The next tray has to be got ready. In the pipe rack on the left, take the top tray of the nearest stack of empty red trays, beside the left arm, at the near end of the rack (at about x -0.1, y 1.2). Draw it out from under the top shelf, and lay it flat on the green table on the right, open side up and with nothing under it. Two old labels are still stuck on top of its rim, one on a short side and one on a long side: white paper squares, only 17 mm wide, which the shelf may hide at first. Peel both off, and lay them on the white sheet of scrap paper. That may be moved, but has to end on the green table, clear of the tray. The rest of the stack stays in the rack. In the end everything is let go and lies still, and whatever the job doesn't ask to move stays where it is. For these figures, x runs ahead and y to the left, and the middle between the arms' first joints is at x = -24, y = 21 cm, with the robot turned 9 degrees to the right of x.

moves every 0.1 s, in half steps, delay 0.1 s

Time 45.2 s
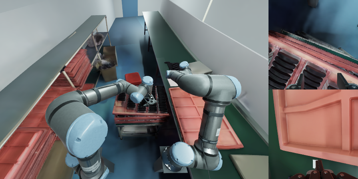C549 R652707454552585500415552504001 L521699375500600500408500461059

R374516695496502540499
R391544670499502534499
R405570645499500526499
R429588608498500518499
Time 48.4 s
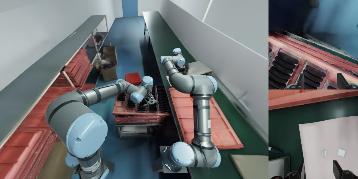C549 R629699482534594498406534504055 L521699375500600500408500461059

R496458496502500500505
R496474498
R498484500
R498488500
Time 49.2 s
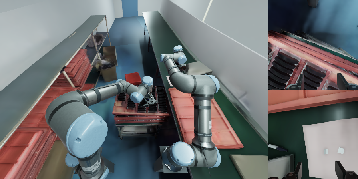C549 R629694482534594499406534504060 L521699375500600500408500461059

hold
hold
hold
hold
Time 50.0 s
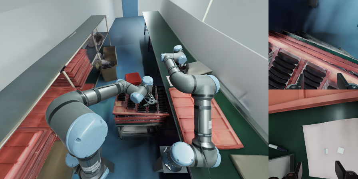C549 R629694482534594499406534504060 L521699375500600500408500461059

hold
hold
hold
hold
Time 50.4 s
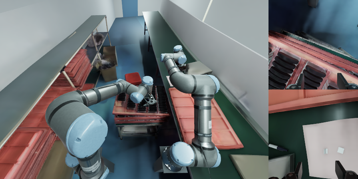C549 R629694482534594499406534504060 L521699375500600500408500461059

hold
hold
hold
hold
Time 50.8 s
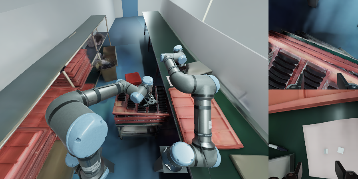C549 R629694482534594499406534504060 L521699375500600500408500461059

done
